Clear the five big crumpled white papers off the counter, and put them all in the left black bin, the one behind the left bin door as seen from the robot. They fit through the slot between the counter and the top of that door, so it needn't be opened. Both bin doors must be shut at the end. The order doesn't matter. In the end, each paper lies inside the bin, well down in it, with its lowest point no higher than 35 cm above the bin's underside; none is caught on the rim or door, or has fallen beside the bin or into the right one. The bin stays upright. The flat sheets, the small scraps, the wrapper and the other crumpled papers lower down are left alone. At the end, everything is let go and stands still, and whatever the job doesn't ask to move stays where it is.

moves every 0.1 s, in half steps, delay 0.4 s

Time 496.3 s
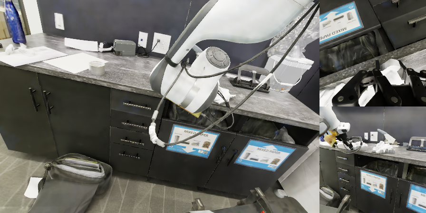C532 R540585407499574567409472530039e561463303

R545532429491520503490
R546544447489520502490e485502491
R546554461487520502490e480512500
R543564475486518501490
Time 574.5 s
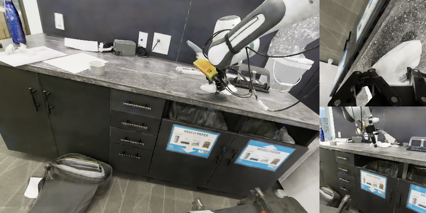C532 R587580432528593523458490590054e585464314

R499504504
R499504504
R499504504
R499502504
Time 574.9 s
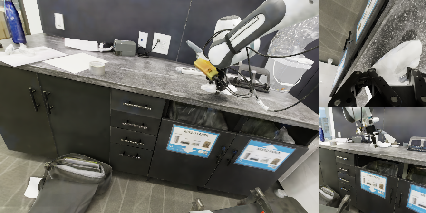C532 R588580433527593523458490590054e586464314

R499500504
R499498504
R499498504
R499498504
R495496481502502502490
R493496458501504506490
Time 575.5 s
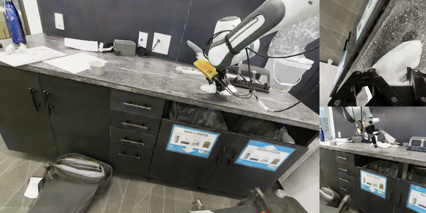C532 R587580433527593523458490590054e586464314

R490494433502508511490
R487490412502510513490
R488484398504510513490
R487480392504510513490
R486482388503512515490
R486484386503512515490
R486488386503512517490
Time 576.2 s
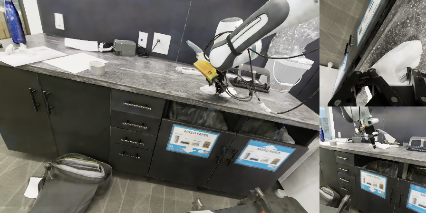C532 R586581428524594524460487591054e586462312

R486492386503512517490
R487502390503510519490
R487512394505510519490
R486530408505508519490
